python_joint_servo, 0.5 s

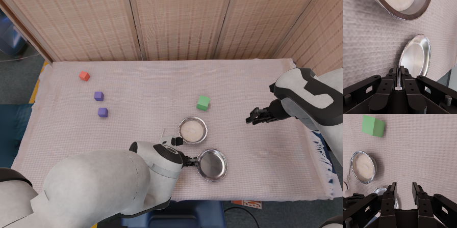R joints -35 17 12 -118 23 122 -84, 526 -391 153, -1 42 -91, 2 -91 -42, 28. L joints -29 27 -14 -131 -107 153 15, 368 -169 29, 1 -70 -72, 3 -72 70, 5. Camera 245 -70 858, 39 1 -92, 3 -100 0
right.servo_j([-0.608, 0.297, 0.212, -2.061, 0.398, 2.128, -1.458])
right.gripper.move(0.028)
left.servo_j([-0.499, 0.467, -0.251, -2.283, -1.869, 2.677, 0.263])
left.gripper.move(0.005)

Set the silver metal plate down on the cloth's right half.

right.servo_j([-0.607, 0.295, 0.212, -2.066, 0.396, 2.131, -1.457])
left.servo_j([-0.495, 0.483, -0.253, -2.267, -1.875, 2.674, 0.278])
left.gripper.move(0.000)
